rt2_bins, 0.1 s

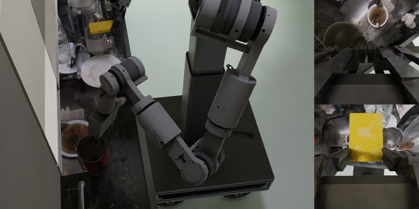R 407 -141 362, 44 27 -85, 9 -96 -26, 64. L 476 375 352, 18 -15 -97, -62 -79 1, 4. Base. Camera 374 1047 1429, -7 -59 -81, -99 12 0

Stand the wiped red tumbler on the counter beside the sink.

0 128 126 128 125 130 128 48 129 133 127 131 128 127 255 128 128 128
